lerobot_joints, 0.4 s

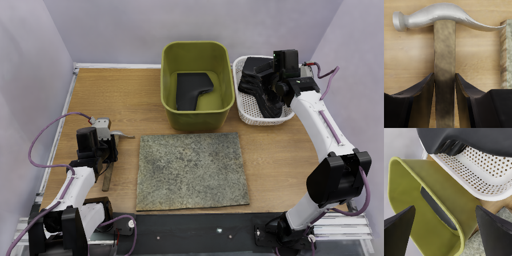R joints 14 96 92 -39 15 71, 459 -202 251, 75 -7 -66, -61 -46 -65, 85. L joints 11 54 18 -7 9 1, 250 332 48, 73 0 -68, 8 -99 9, 28. Camera -169 18 940, 52 2 -85, 7 -100 2
{"right_j1.pos": 14.0, "right_j2.pos": 95.7, "right_j3.pos": 92.1, "right_j4.pos": -38.8, "right_j5.pos": 15.2, "right_j6.pos": 71.5, "right_grip.pos": 98, "left_j1.pos": 11.1, "left_j2.pos": 54.2, "left_j3.pos": 18.2, "left_j4.pos": -7.1, "left_j5.pos": 8.7, "left_j6.pos": 1.0, "left_grip.pos": 33}

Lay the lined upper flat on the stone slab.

{"right_j1.pos": 23.0, "right_j2.pos": 102.5, "right_j3.pos": 100.3, "right_j4.pos": -44.9, "right_j5.pos": 19.8, "right_j6.pos": 54.3, "right_grip.pos": 100, "left_j1.pos": 10.5, "left_j2.pos": 57.9, "left_j3.pos": 12.6, "left_j4.pos": 4.9, "left_j5.pos": 4.2, "left_j6.pos": 2.2, "left_grip.pos": 0}
